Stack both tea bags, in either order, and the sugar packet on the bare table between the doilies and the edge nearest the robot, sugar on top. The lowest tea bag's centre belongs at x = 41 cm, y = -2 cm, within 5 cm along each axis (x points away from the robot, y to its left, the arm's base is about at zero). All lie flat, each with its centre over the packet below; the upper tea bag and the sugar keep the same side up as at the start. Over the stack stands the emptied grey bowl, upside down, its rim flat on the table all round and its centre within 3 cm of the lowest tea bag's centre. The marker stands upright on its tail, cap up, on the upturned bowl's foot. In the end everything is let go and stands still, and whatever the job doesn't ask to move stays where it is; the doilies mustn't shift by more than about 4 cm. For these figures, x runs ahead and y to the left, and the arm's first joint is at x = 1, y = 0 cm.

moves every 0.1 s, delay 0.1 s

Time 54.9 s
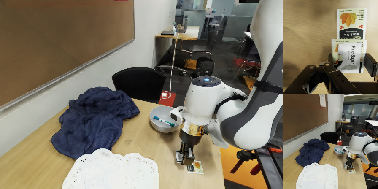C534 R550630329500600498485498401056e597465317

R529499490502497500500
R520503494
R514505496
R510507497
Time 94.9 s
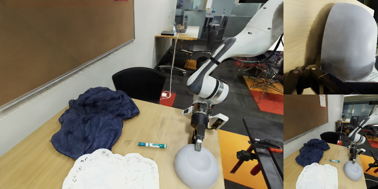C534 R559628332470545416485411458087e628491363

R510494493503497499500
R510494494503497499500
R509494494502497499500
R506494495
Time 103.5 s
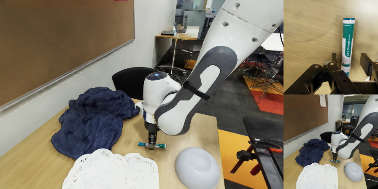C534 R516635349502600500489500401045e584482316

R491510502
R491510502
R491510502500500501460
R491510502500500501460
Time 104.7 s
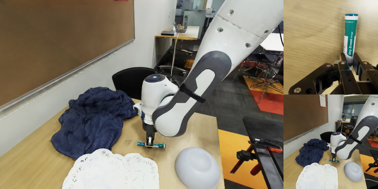C534 R513637350500600500489500401016e583485318

R501502499
R501502499
R501488499499499501490
R501473499499498503490
R500462499496494509490
R503453498493490515490
R508448497490488518490
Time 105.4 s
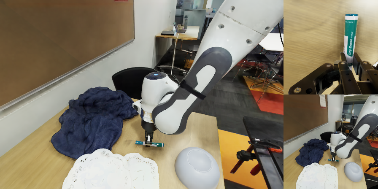C534 R510633350492600497493497400016e587482322

R514447498489487520490
R517447496490487520490
R518450493490486521490
R521453488491486520490
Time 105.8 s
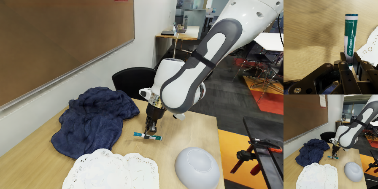C534 R509619352471594483506484401016e602476337

R523457485492485520490
R528462482492485520490
R530468479492485521490
R533476475491485521490
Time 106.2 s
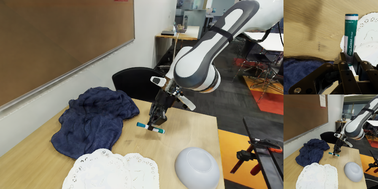C534 R513606351455584470523478405016e623475352

R534482472490485522490
R535487468490485522490
R535490465489484522490
R535492462489483522490
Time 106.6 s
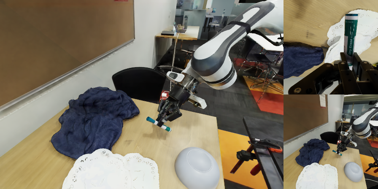C534 R522600348442569457538477410016e646483362

R534492461489483523490
R534492460489483523490
R534492459489483524490
R534491459488483524490
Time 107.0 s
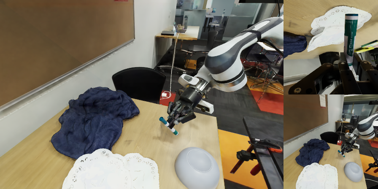C534 R532598343435551443554479419016e666497367

R534491458488483524490
R535494459489483524490
R535497460489483523490
R535499461489483523490
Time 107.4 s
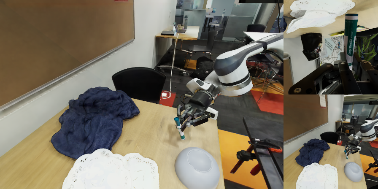C534 R541595337434528431568485429016e681511366

R535499461489483523490
R537500461489483522490
R538501462489484521490e504527497
R530502467492487516490e497513501
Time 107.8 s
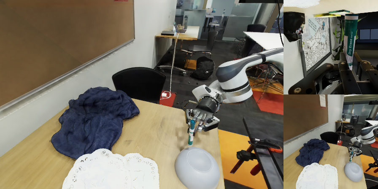C534 R550594330439507421579495439016e688522363

R525509471495491510490
R520511474497493505490
R519512475497494502490
R519512476498494501490e487486507
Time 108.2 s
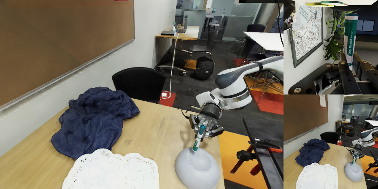C534 R555597328441500419581500441016e688526363

R517510477498494501490e485484508
R514509479498494500490
R513509480499493499490
R513508481499493499490
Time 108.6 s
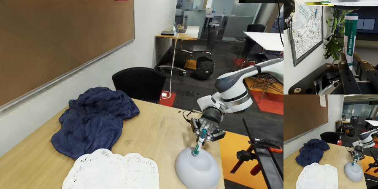C534 R555600326441499419581501441016e688527363

R514508482499493499490
R514507482499494500490e480480510
R514506482498494500490e480478510
R514505482499494499490
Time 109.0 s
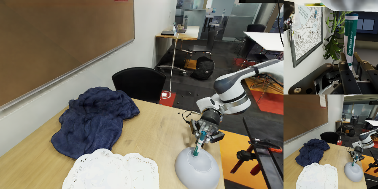C534 R555602326441498419581501441016e686527364

R514504482499493499490
R515502483500493499490
R515502483500493499490
R515502483500494499490
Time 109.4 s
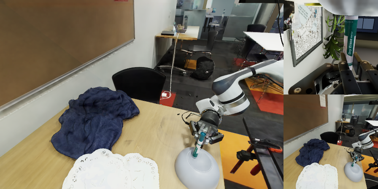C534 R555603326441498419581501441016e684526365

R515502483499494498490
R515502483499494498490e486478507
R515502483499494498490
R514502486501494498490
R511502491502496498490
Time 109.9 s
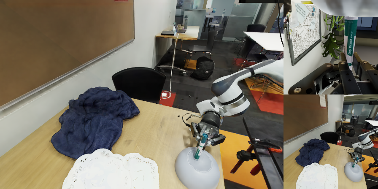C534 R557603323444496417583500444016e682524366

R509502495502497498490
R507502497
R504502499
R502501500
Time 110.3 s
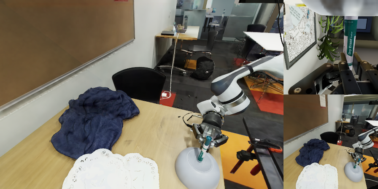C534 R559603322447499415585499447016e679520367

hold
hold
hold
R500501500500502501540
R500500501500502501540
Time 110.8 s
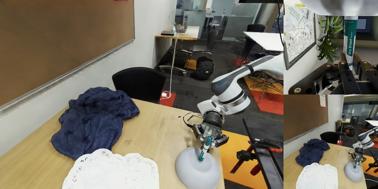C534 R559603322447499415585499447017e680520367

R500500501500501500540
R498497502500501501533
R499495506500501501523
R501494509500500501513e499494500
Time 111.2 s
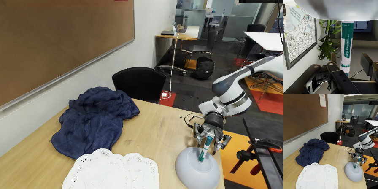C534 R560604322446499416584499446056e681520367

R507491518e501490499
R511489524
R513488526
R513487525
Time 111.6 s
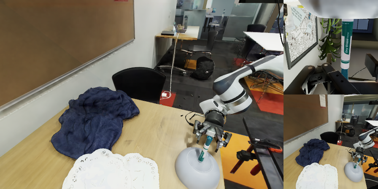C534 R563604327445500416584500445060e682518366

R511486521
R508486518
R505487515
R504487513
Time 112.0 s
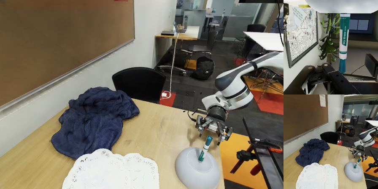C534 R567602332445500417583500445060e683516365

R503487512
R502487512
R502486512
R501487511
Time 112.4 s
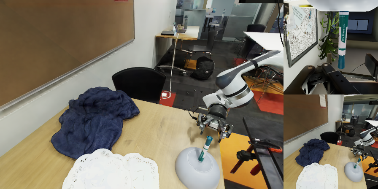C534 R568602334445500416584500445060e684515365

R500487509
R498488507
R497489506
R497489505
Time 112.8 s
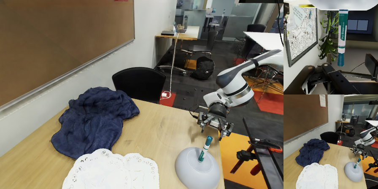C534 R569601335445500416584500445060e684514365

R497489505
R497491505
R498494503
R499498502
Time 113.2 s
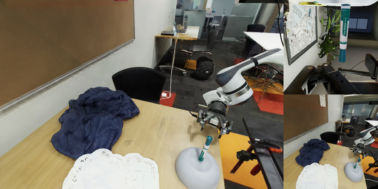C534 R568598336446499416584501446060e684514365

hold
hold
hold
hold
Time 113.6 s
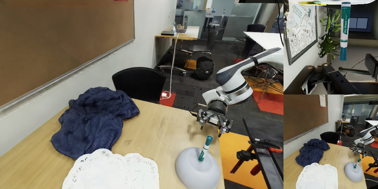C534 R568598336446499416584500446060e684513365

hold
hold
hold
hold
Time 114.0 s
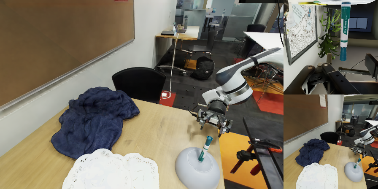C534 R568598336446499416584500446060e684513365

hold
hold
hold
hold
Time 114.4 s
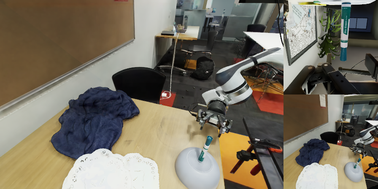C534 R568598336446499416584500446060e684513365

hold
hold
hold
hold
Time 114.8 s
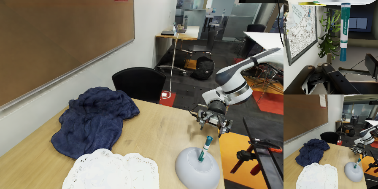C534 R568598336446499416584499446060e684513365

done
